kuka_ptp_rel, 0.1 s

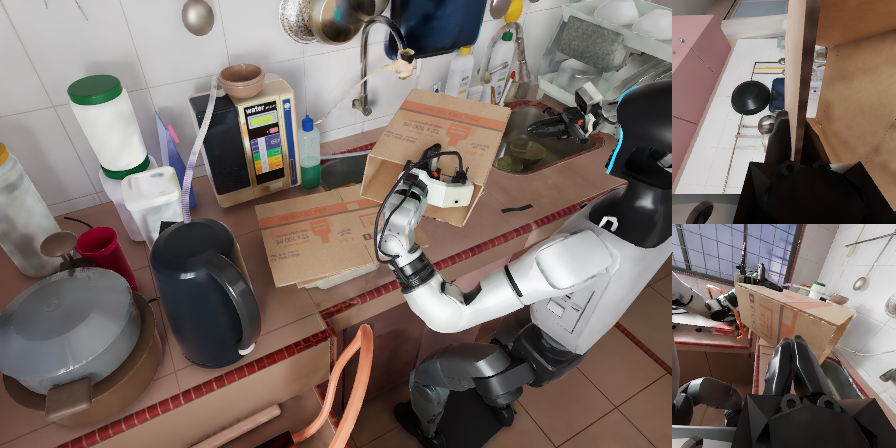R joints -4 -68 -26 -30 71 22 49, 233 -104 306, 39 92 -2, 89 -37 26, 0. L joints -31 44 20 -1 -8 -47 -65, 287 123 313, 47 -88 7, 3 -6 -100, 3. Camera -125 648 747, 58 -43 -69, -59 -81 0

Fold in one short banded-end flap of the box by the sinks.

R: PTP_REL {A1 0.07, A2 0.05, A3 0.02, A4 0.02, A5 0.06, A6 0.05, A7 -0.02}
L: PTP_REL {A1 0.38, A2 -0.07, A3 0.29, A4 -0.75, A5 0.59, A6 0.54, A7 0.34}
L: GRIP(0.0)
